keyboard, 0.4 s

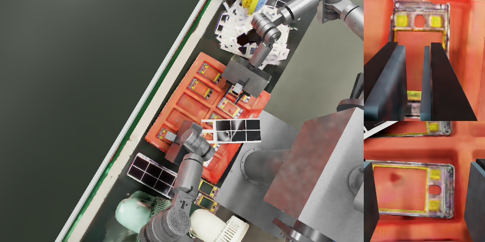R 179 1147 222, -35 77 -53, -84 0 55, 40. L -46 1154 66, -39 90 20, 45 -1 89, 7. Camera 1268, -1 99 11, 100 1 0

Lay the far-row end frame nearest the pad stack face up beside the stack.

R> x1 L> a1 f5 x1
